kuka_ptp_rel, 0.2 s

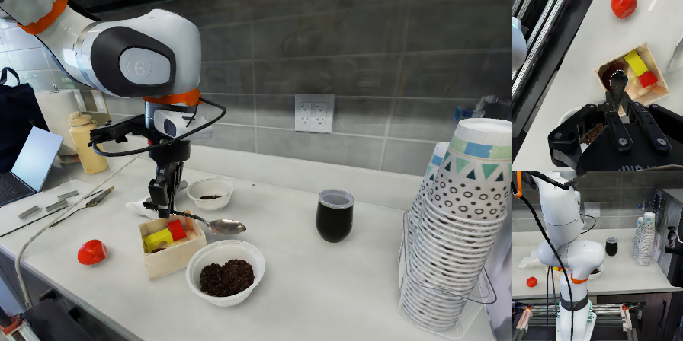R joints -8 -22 16 -158 19 127 50, 323 75 150, -17 15 -97, 84 53 -6, 18. Camera 59 -323 425, 76 50 -41, 53 -85 -4

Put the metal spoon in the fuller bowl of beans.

PTP_REL {A1 -1.48, A2 1.83, A3 0.80, A4 0.19, A5 0.00, A6 3.18, A7 7.02}
GRIP(0.3)
